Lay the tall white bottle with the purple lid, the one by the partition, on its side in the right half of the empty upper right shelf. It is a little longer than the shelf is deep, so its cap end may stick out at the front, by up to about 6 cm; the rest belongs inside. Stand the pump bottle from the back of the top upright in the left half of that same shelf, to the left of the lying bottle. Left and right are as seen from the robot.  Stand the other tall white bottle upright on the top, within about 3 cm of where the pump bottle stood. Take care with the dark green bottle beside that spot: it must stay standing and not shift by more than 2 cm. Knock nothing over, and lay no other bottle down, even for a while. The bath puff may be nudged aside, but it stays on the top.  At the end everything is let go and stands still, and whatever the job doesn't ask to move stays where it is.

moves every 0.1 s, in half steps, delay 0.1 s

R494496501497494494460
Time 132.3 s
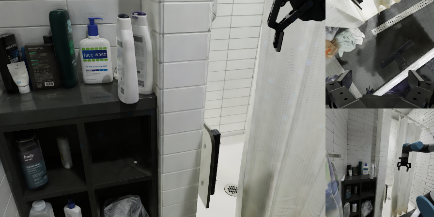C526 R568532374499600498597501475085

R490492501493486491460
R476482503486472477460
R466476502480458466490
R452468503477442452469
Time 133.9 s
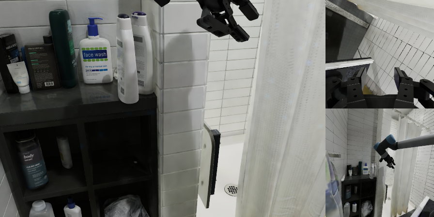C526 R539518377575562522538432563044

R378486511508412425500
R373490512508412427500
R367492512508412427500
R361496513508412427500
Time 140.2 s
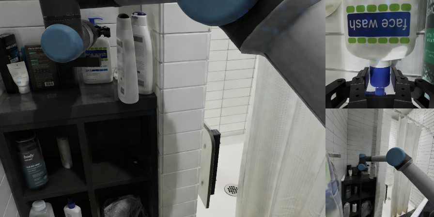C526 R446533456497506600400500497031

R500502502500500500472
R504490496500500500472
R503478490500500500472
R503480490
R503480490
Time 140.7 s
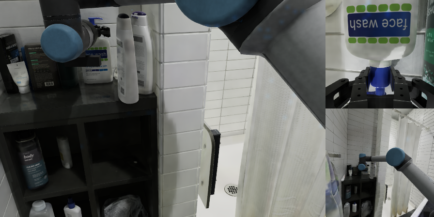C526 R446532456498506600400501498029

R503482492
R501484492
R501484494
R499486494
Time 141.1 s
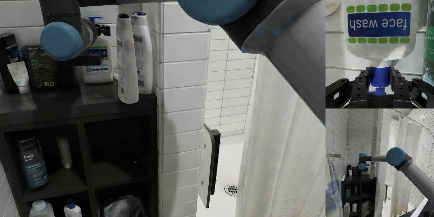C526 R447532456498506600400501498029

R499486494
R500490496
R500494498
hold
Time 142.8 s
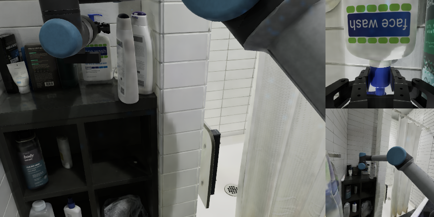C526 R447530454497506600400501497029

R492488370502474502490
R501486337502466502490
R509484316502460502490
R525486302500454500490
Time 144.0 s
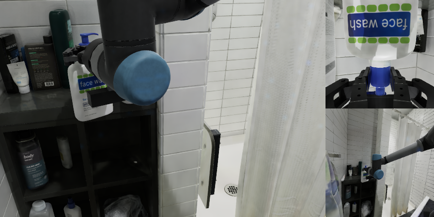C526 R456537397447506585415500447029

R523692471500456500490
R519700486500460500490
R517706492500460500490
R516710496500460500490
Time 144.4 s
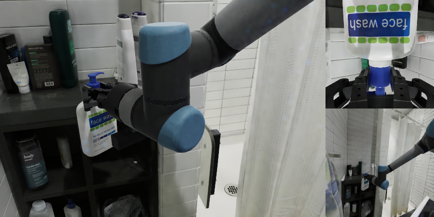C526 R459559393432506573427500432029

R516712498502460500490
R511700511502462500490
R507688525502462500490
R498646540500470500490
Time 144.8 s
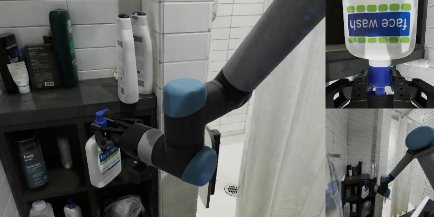C526 R460584393421505561439500421029

R491606551500476500490
R491566543500484500490
R493536531500490500490
R496518519
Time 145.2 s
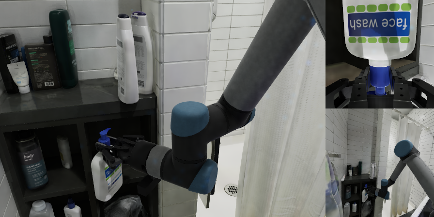C526 R460599398415506552448500415029

R497508510
R499502506
hold
hold
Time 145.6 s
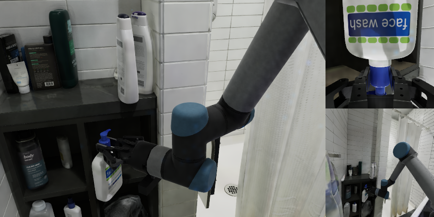C526 R459600400414506551449499414029

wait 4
R494500517
R489502533502498502490
R480502562502496502490
R475504585502492504490
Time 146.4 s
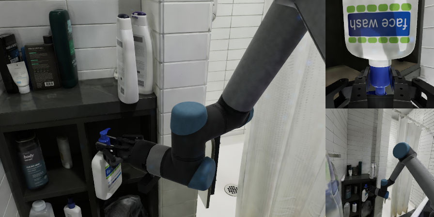C526 R459600402414505550450500414029

R471504602502492504490
R468506612502490504490
R469510608500490504490
R470514600500492504490
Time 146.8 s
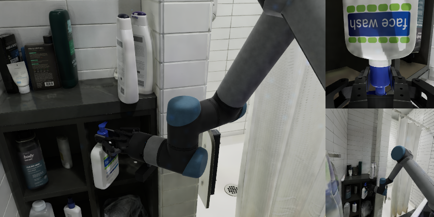C526 R455600413412503548452501412029

R478518573500494502490
R483522550
R489518529
R494514515
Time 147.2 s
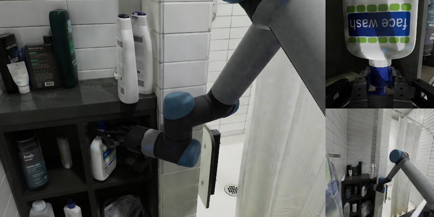C526 R452602423411502545455501411029

R497510506
R500506502
hold
hold
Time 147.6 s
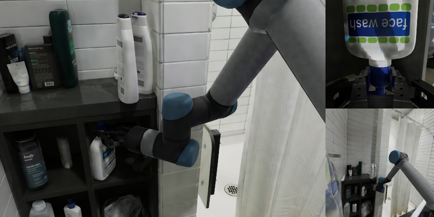C526 R451603425411502545455501411029

hold
hold
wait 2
R500500500500500500518
R500500500500500500518
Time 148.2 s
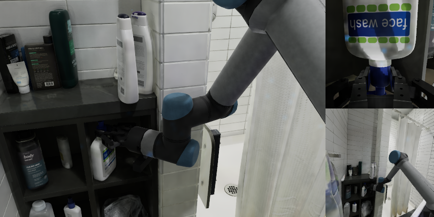C526 R452604425411502545455500411029

R500498500500500500518
R500498500500500500518
R518498484500500500517
R535498468
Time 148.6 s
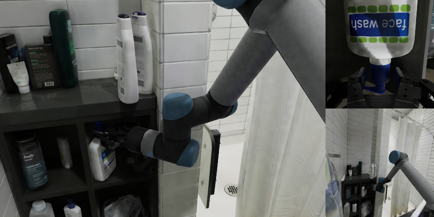C526 R452604425411502545455500411045

R565496435500508500500
R589492408500516500500
R607476386500530500500
R617460373500542500500
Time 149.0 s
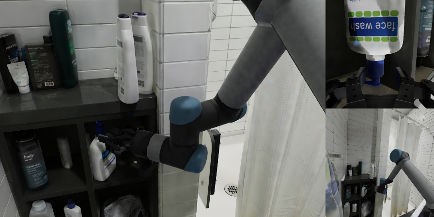C526 R458604418412502547453500412046

R609416388500550500500
R597378409500556500500
R580342437500556500500
R566320459498556498500
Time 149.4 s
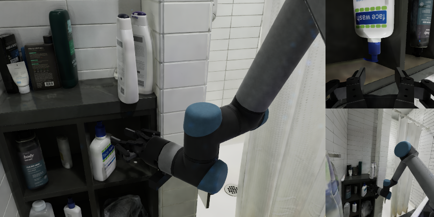C526 R471595405423503563437500423046

R554306474498552498500
R544300483498548498500
R535296490498544498509
R528292497498540498509
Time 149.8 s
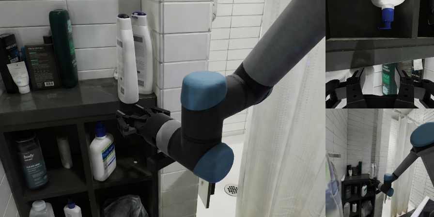C526 R477573402439504579421500439046

R522290502498536498509
R519288506498534500509
R515294510500530500500
R511302513500528500500
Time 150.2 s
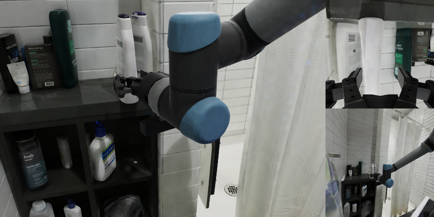C526 R480549403452505588412500452055

R506332517500522500500
R502362520500516500500
R500406516500510500500
R499440510
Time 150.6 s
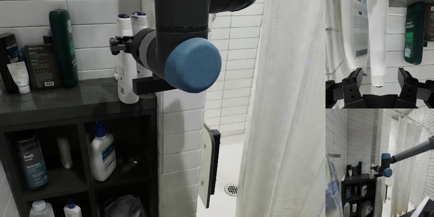C526 R481528405461505592408500461055

R499466506
R500482502
R500488500
R500494498
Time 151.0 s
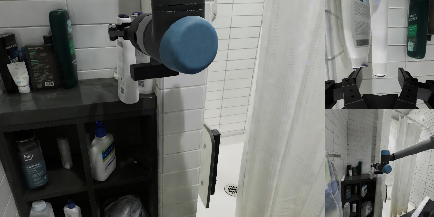C526 R481523406462505593407500462055

R500496498
hold
hold
hold
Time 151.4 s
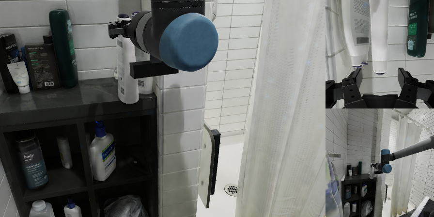C526 R481522406462505593407500462055

hold
R494504515
R487504532
R479506548
R475506563
R473508567
R473508567
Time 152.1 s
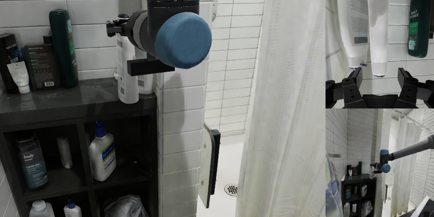C526 R479522410462505593407500462055

R480508554
R484508542
R491508527500500498460
R494508517500500498460
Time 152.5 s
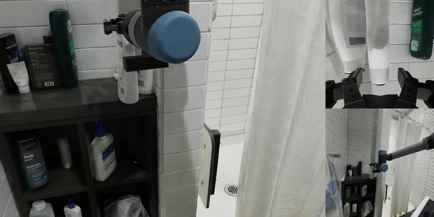C526 R476522417462505593407500462055

R497508510498500498460
R499506506
R499506506498500498460
R498506504500500500469
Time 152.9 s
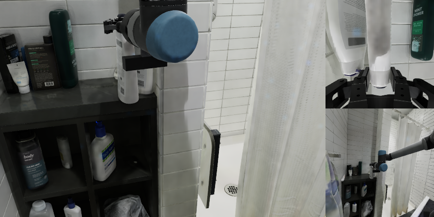C526 R476522418462505593407500462030

R498500504500500500471
R496494502500500500471
R494486503500500500471
R492480501
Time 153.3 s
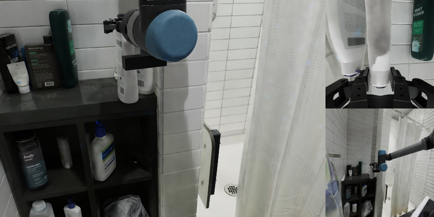C526 R475522419462505593407500462029

R494482501
R496484498
R496490498
R498492498
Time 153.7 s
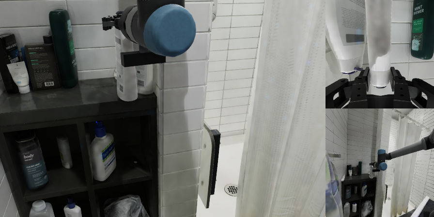C526 R475521419462506592407500462029

R498494498
R498494498
R500496498
R500496498
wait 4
R481496508500504500490
R463496516500510500490
R429496536500516500490
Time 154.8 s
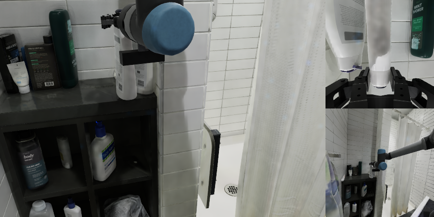C526 R474520419463505593407500463029

R403498551500524500490
R389502574498526498490
R385504589498528498490
R397508605498524498490
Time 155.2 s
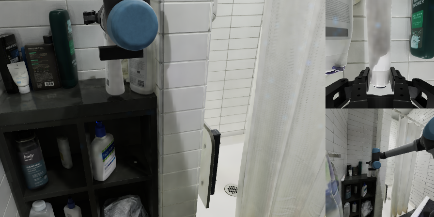C526 R464518425471505596404500471029

R410510616498522498490
R428514620500518500490
R440518619500516500490
R458526595500510500490
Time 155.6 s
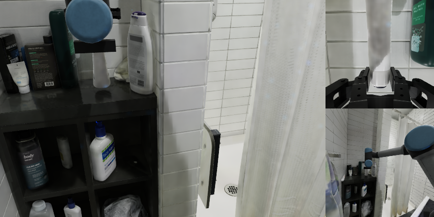C526 R452518438480505598402500480029

R472532573500508498490
R485530546
R493524529
R498518516
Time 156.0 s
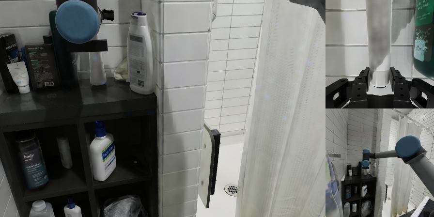C526 R448520447483504599401500483029

R501514510
R501512506
R501512506
R500510504
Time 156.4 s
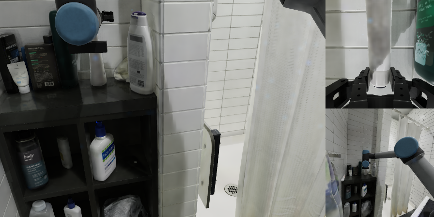C526 R448521449484504599401500484029

R500508504
R502504502
hold
hold
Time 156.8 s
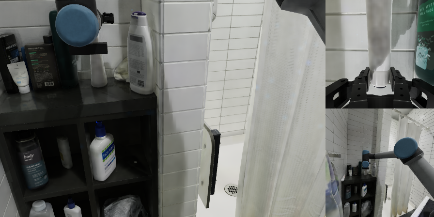C526 R448522449484505599401501484029

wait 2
R500500498500500500525
R500500498500500500525
R500500498500500500525
R500500498500500500525
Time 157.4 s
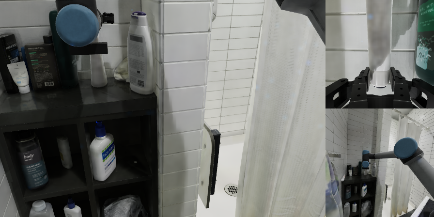C526 R448523449484505599401501484030

R503498476500500500523
R507496453500500500508
R521492415500508502500
R534490386502518502500
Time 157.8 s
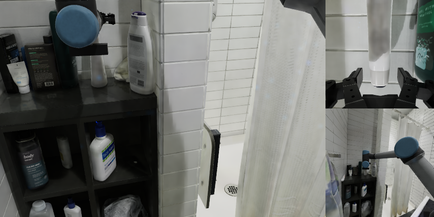C526 R449523447485505599401501484054

R551490378504534502500
R564490381506548501500
R573492392508560501500
R576492401508566501500
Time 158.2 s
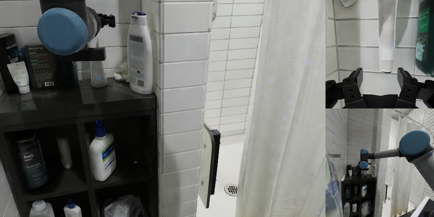C526 R454522434497504600400501497054

R570492422508570499520
R564494439506572499520
R556494460504572500520
R550494475502572500520
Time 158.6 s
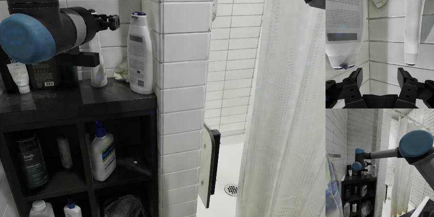C526 R463521424525500597403501525059

R545494485500572502511
R544492493498572502500
R536494500491562507500
R531494505487548509500
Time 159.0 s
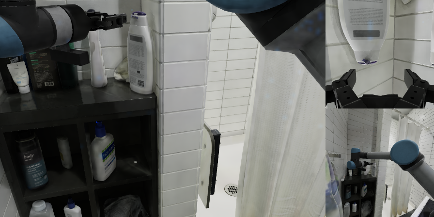C526 R469519422553500585415500553074

R530494513478542518500
R528492519470532525500
R527488525465528532500
R523488524467520532500
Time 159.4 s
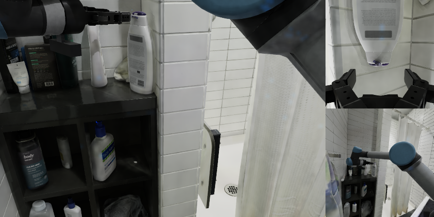C526 R473519423568509573427500568074

R518488522471514529500
R512490515480508520500
R507492509487504513500
R503494506495502509500
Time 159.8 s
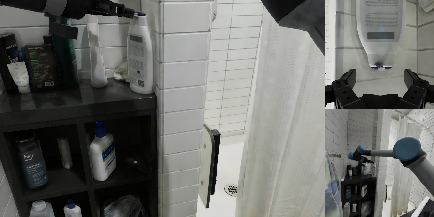C526 R475518425571526565432501573074

R502494504
R500496502
R500496502
hold
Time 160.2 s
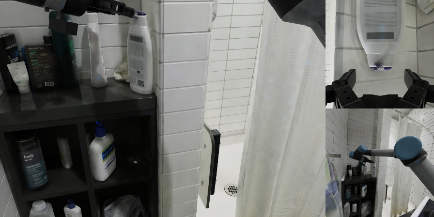C526 R476517426571529564433500574074

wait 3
R511506511496506502500
R524512522495512507500
R536522534491518511500
R545532544487522513500
